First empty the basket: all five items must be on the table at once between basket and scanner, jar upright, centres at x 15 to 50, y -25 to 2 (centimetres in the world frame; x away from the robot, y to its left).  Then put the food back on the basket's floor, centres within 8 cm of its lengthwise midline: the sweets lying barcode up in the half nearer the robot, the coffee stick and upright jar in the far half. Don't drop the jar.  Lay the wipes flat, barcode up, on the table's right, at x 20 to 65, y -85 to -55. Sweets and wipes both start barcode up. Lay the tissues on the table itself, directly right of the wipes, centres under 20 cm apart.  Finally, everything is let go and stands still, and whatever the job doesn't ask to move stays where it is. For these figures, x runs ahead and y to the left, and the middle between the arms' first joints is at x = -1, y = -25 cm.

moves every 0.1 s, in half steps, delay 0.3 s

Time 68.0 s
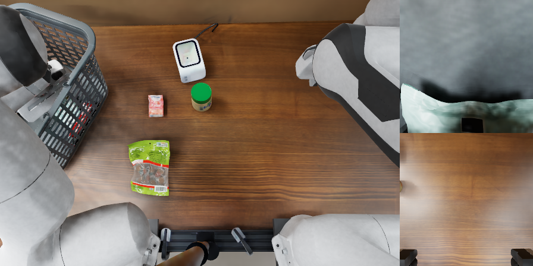C570 R577640335498600500600502500078e577554220 L391713351522595479573498569066e428572304

hold
hold
hold
L486494517505500503500
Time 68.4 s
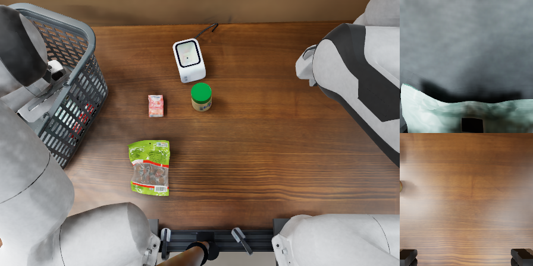C570 R577640335498600500600502500078e577554220 L391713350522595479573498569066e428572304

L472490532507500507500
L465484542513500512500
L460480545517500517500
L460470543526500526500
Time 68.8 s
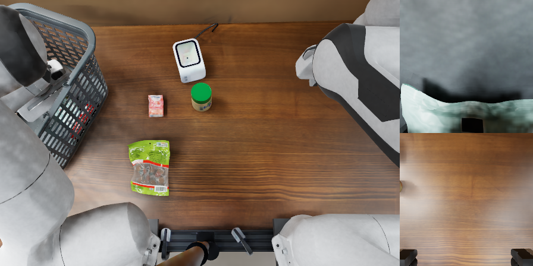C570 R577640335498600500600502500078e577554220 L390712351521596481573498569066e428572304

L461464541532500530500
L475432529526500526500
L491404516519500518500
L504370508510502510500
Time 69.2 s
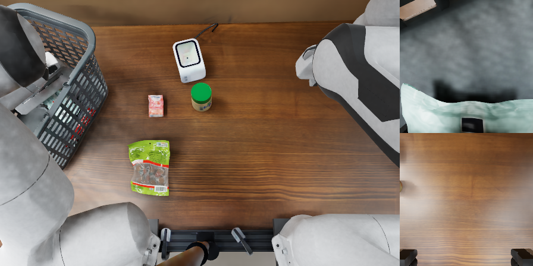C570 R577640335498600500600502500078e577554220 L384709358511599492573498569066e429571303

L510348500504502505500
L520336490
L524334483
L533336477493498500500
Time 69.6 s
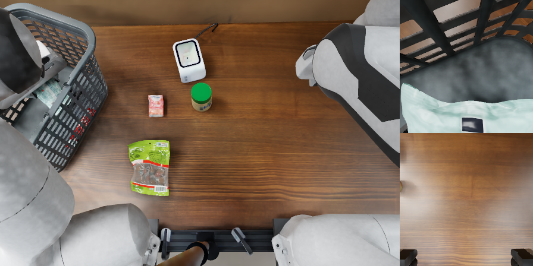C570 R577640335498600500600502500078e577554220 L380696363501600503574497568066e432565296

L537340475493498500500
L548346470492498501500
L555350468492498501500
L566358463492498501500
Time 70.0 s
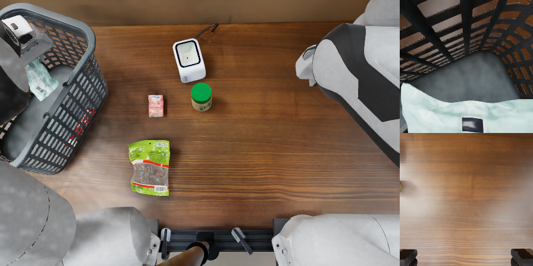C570 R577640335498600500600502500078e577554220 L383671363501600505575496566066e437554281

L572366458493500500500
L569396458489514502500
L563424459484528501500
L557448462482540502500
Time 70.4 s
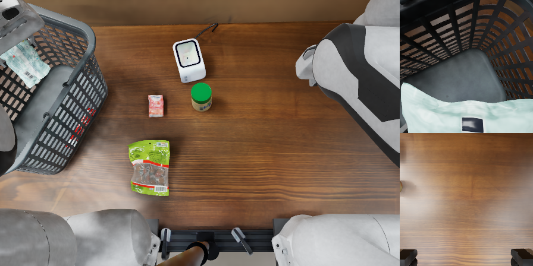C570 R577640335498600500600502500078e577554220 L390648361501600504576496565066e442548264

L554462465480546500500
L552472466477550501500
L550474467477552501500
L553476467479554502500
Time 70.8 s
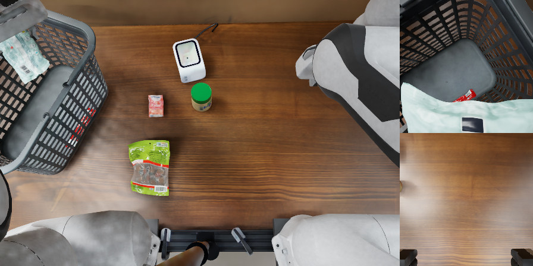C570 R577640335498600500600502500078e577554220 L400635357503600499585498553066e445547252

L553478467480554500500
L553484467480552500500
L553488464480552503500
L553496464480552503500
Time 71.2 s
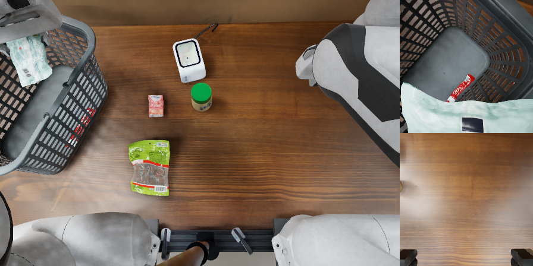C570 R577640335498600500600502500078e577554220 L408632353503600492595500532066e446546249

L556500463480554503500
L557506465480554503500
L557510465480554503500
L563518464483546503500
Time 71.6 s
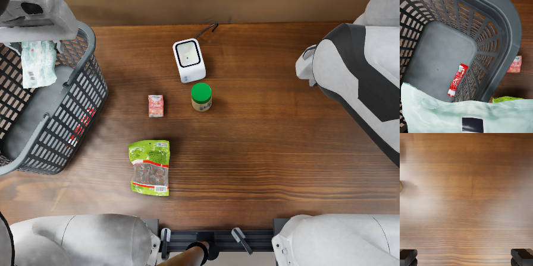C570 R577640335498600500600502500078e577554220 L417631349500599484600501505066e447547246

L570524464483538503500
L555522468488526503500
L555528471491516506500
L557532472494510505500
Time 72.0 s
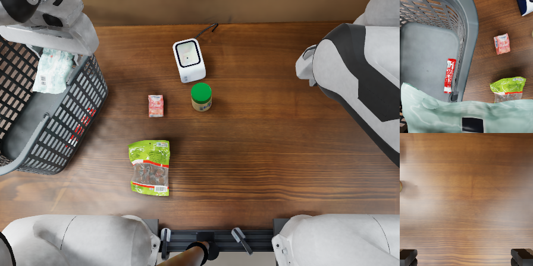C570 R577640335498600500600502500078e577554220 L428633345496597477597499476066e448547244

L566540473497506505500
L554534479
L559540483
L565546485
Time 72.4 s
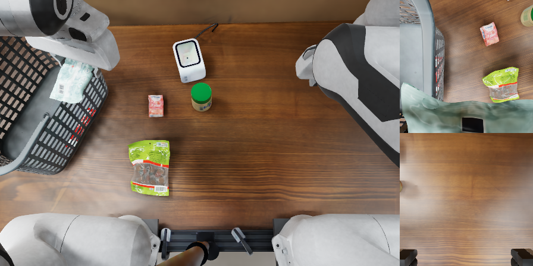C570 R577640335498600500600502500078e577554220 L438638341493596473594498466066e448547243

L572552485
L560544489502496501500
L561548490
L562554493
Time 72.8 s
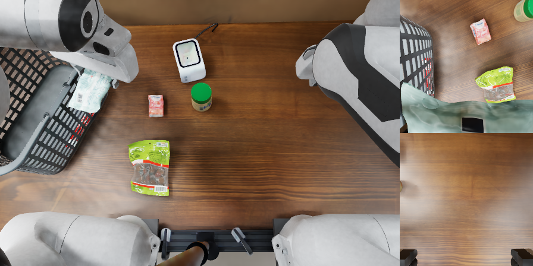C570 R577640335498600500600502500078e577554220 L446644338491596473593498464066e449547242

L569564493499494502500
L557554496498494503500
L560560499498494503500
L562564500498494503500
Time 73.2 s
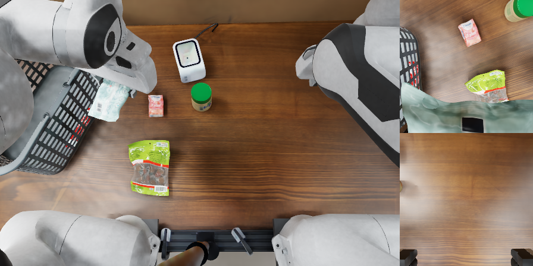C570 R577640335498600500600502500078e577554220 L455651336491596474593498463066e449547243

L569572500
L556560501
L559564500496496502500
L560568501
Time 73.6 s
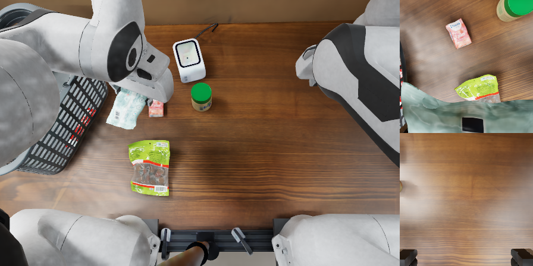C570 R577640335498600500600502500078e577554220 L462658334491596474593498463066e451546246

L568576502
L556566501499494502500
L558570502498494503500
L560574501498494503500
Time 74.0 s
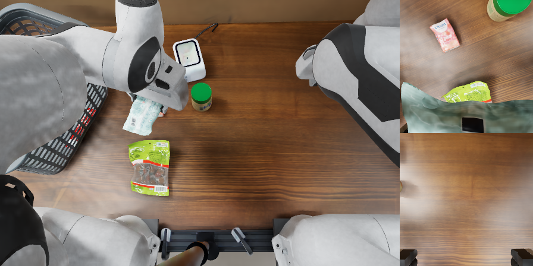C570 R577640335498600500600502500078e577554220 L471667333491596473592498462066e453546253

L566580500
L556568501
L558572502496496502500
L561574504
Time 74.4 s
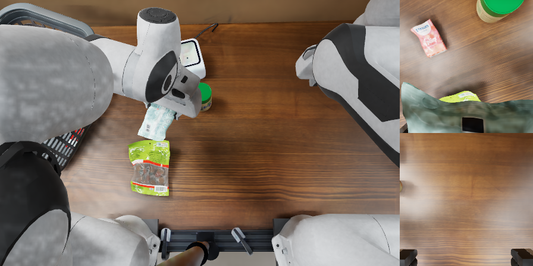C570 R577640335498600500600502500078e577554220 L479676332491596474592498461066e456547261

L570582506
L560570509496494502500
L563574508496496502500
L566578510
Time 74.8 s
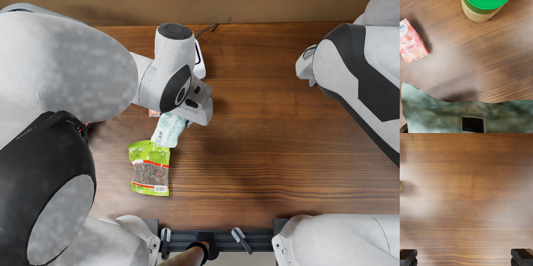C570 R577640335498600500600502500078e577554220 L486685330490596473592498461066e460549269

L572586509
L561574507496494502500
L559580507496494502500
L553580508498496503500
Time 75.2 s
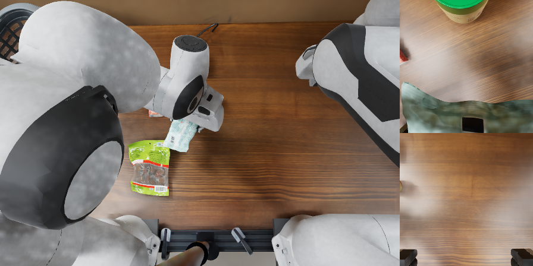C570 R577640335498600500600502500078e577554220 L493694330490596473592498460066e464553278

L549576510
L540574509498496503500
L533568509498496503500
L525562510499494504500
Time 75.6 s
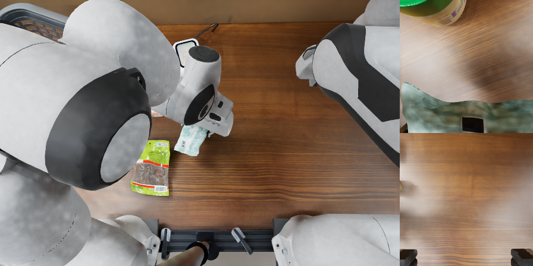C570 R577640335498600500600502500078e577554220 L500703329491596473591497460066e469558287

L519550511499494504500
L515544510499496504500
L512540511
L512538511
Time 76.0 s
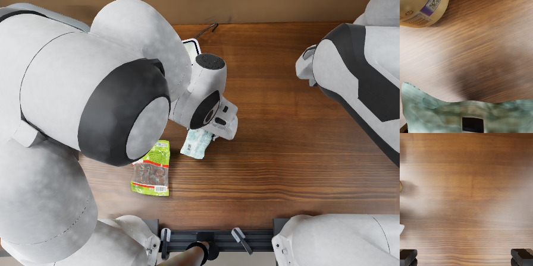C570 R577640335498600500600502500078e577554220 L503710329491596472592496460066e472562293

L510540510501496506500
L510540510501496506500
L509542509501498506500
L507536510501498506500
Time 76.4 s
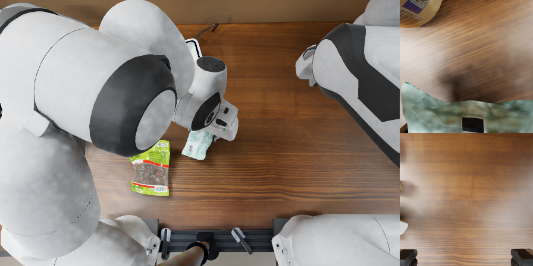C570 R577640335498600500600502500078e577554220 L504713329492596472592496460066e474564296

L506530512501498506500
L505526511501498506500
L505522511501498506500
L505520511501498506500
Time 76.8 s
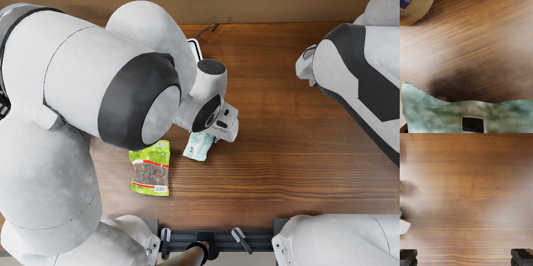C570 R577640335498600500600502500078e577554220 L504716329492596471592496461066e474566297

L505520511501498506500
L503520510501498506500
L503516507
L500510503
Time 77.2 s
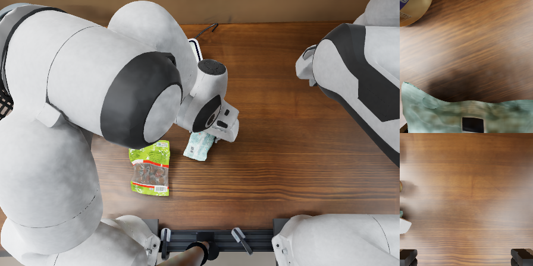C570 R577640335498600500600502500078e577554220 L505717329492596472592496461066e475567298

hold
hold
L497496500
L497496500
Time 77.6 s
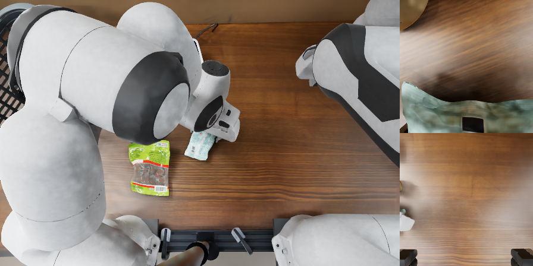C570 R577640335498600500600502500078e577554220 L505719330490595472592498462066e477569300

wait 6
L498496499500500500514
L498496499500500500513
L498496499500500500509
hold
hold
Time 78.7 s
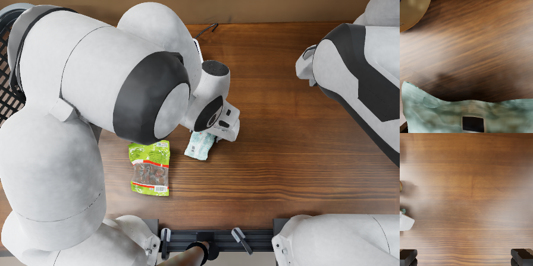C570 R577640335498600500600502500078e577554220 L505719330490595472592498462074e477569300

hold
L501474506
L503454510
L489414512497494500500
L473382510494486501500
L449358506493476500500
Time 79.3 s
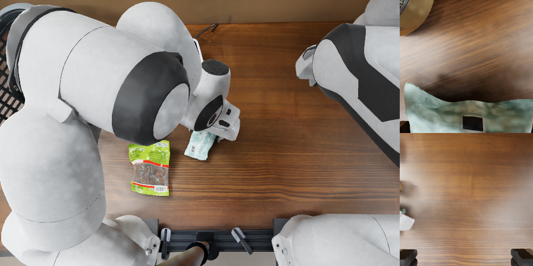C570 R577640335498600500600502500078e577554220 L505718331490596472592498462078e476568299

L436346496491470496500
L425346488492466494500
L420350482490466493500
L415358481491466491500
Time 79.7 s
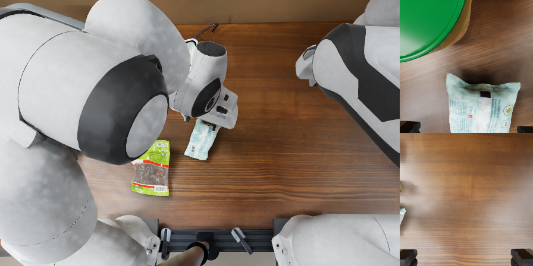C570 R577640335498600500600502500078e577554220 L503707335490595472594500466078e472562293

L412364482491464491500
L407370485490462490500
L406376487490462490500
L401384491491460489495
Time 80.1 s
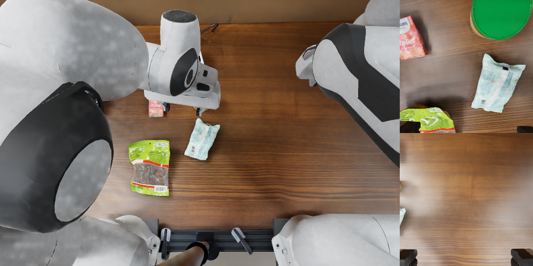C570 R577640335498600500600502500078e577554220 L488682337496594467599499486078e460551274

L399390494491458489495
L395400499491456489493
L392406504490454490493
L403424509490458490495
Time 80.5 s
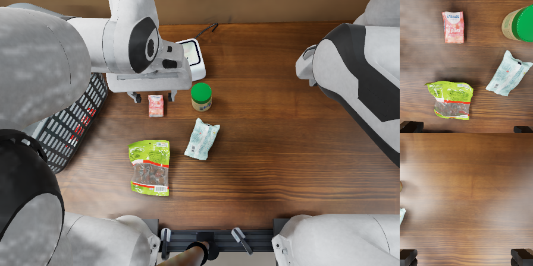C570 R577640335498600500600502500078e577554220 L471664337505593464600497506071e453547259

L413440512490462493493
L422454513490466493493
L450468511492476494493
L447474512491476496495
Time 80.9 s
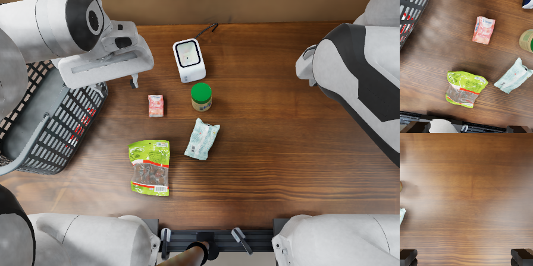C570 R577640335498600500600502500078e577554220 L453651337516592464596494528059e450546250

L441478514491476496493
L426480518491472496500
L438486517491478496500
L433494518489478495500
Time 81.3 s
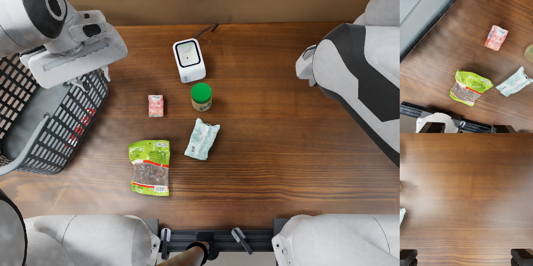C570 R577640335498600500600502500078e577554220 L443647338522591465592494540037e448546249

L429500521489476495500
L419502524488472496500
L435504522489476495500
L435512522487474494500
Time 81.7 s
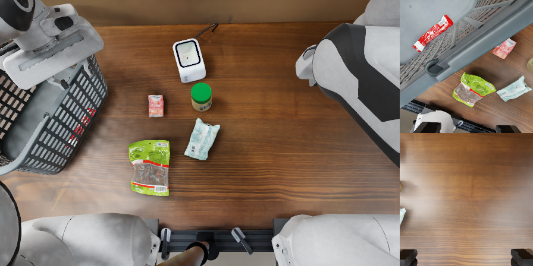C570 R577640335498600500600502500078e577554220 L431644338528590467585493552044e447546251

L434522524487470494500
L434528524489468492500
L435544522490466490500
L438558522490464490500
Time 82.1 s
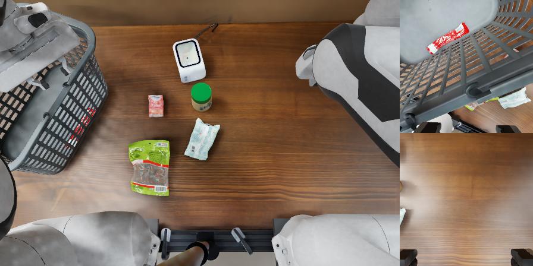C570 R577640335498600500600502500078e577554220 L419644339532589468577495563044e445547256

L444568524491466491500
L455582525493468493500
L464594523495472494500
L471600524496472495500
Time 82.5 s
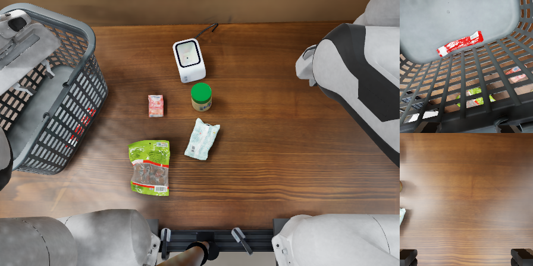C570 R577640335498600500600502500078e577554220 L408650339538587470566497575044e442548263

L479582522496478495500
L487584518498480496500
L494588515498480496500
L496598512501480496500
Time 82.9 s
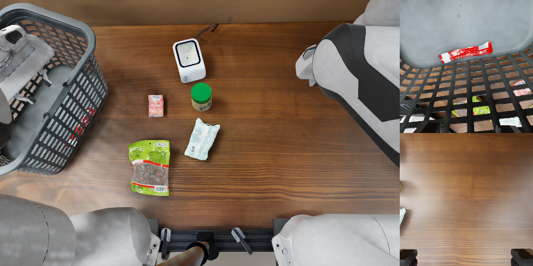C570 R577640335498600500600502500078e577554220 L402661339543586472556499583044e439551272

L500584510501482496500
L504590505501484496500
L508588503501486496500
L509586504501486496500
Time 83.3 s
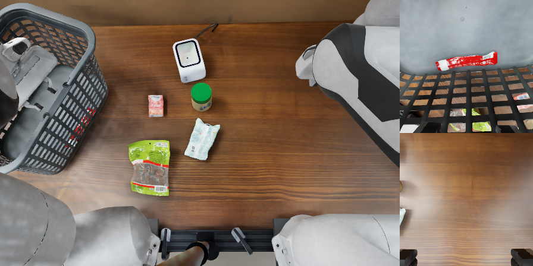C570 R577640335498600500600502500078e577554220 L400671339546585474550500587044e436553278

L509580504502488497500
L510566507503492495500
L510556507505494496500
L510548510505494496500
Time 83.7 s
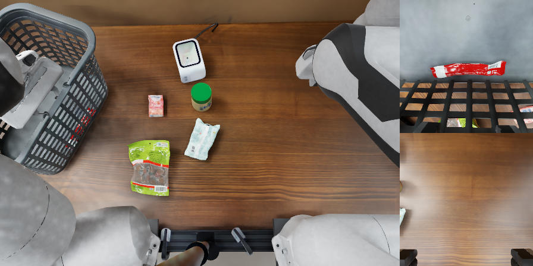C570 R577640335498600500600502500078e577554220 L401683338548584476542502591044e434557285

L510544510505496496500
L510540510505496496500
L509540509506496495500
L509538509506496495500
